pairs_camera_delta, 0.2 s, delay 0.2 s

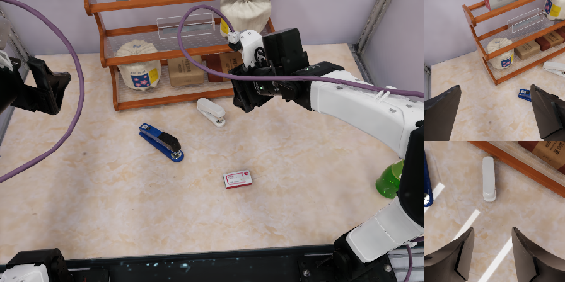R 75 -112 761, -50 -16 85, 77 -53 35, 47. L -297 -126 539, 25 -75 61, 96 29 -3, 89. Camera 745, 0 -56 -83

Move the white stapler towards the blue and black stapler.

R: position x=-48 y=-9 z=+80 rotation rx=-11.3 ry=+6.1 rz=-6.7 grip=-1
